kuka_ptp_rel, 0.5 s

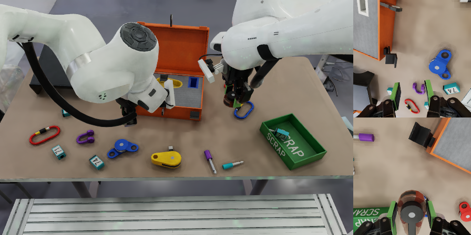R joints 18 -3 7 -129 0 127 -79, 467 -187 122, 0 0 -100, 95 31 0, 49. L joints -27 -11 -14 -140 26 131 20, 400 141 125, 29 22 -93, -92 -20 -33, 41. Camera -135 12 713, 66 -3 -75, -2 -100 2

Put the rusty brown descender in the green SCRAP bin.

R: PTP_REL {A1 -1.16, A2 -7.21, A3 -2.39, A4 -8.96, A5 0.62, A6 1.59, A7 -12.36}
R: GRIP(8.9)
L: PTP_REL {A1 -1.46, A2 3.70, A3 -0.71, A4 1.89, A5 -1.07, A6 -2.70, A7 7.30}
L: GRIP(46.4)
